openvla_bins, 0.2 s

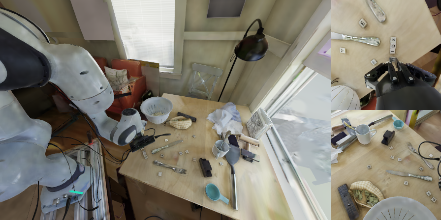R -168 260 730, 1 73 68, -86 35 -36, 17. Camera 709, -2 -73 -68

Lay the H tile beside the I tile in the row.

129 131 128 128 128 128 0
